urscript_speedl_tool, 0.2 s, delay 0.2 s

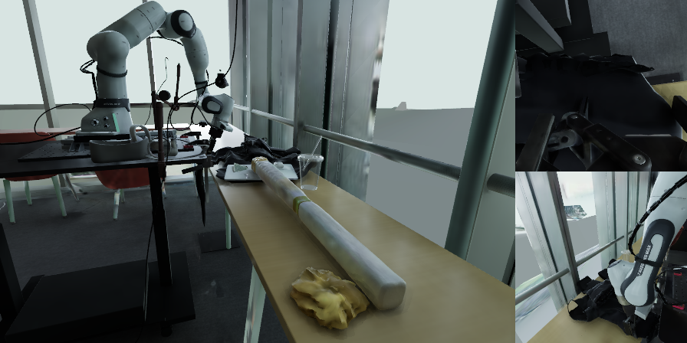R -284 354 1546, -38 92 -6, -16 1 99, 88. Camera 372, 0 28 96, 100 0 0

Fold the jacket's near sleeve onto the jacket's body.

speedl(in_tool([-0.002, -0.007, 0.000, 0.00, 0.00, 0.02]), a=5)
rq_move(127)
